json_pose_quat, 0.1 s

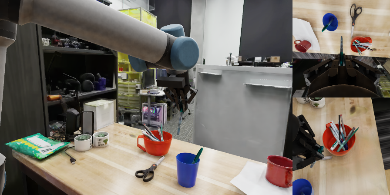R 642 -130 256, 41 0 -91, -4 100 -2, 11. Camera -40 -407 426, 82 54 -19, 55 -84 2
{"arm": {"position": [0.642, -0.130, 0.256], "rotation": [0.210, -0.022, 0.978, -0.004], "gripper": 0.011}}

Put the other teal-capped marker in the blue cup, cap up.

{"arm": {"position": [0.607, -0.167, 0.266], "rotation": [0.266, -0.123, 0.956, 0.012], "gripper": 0.000}}
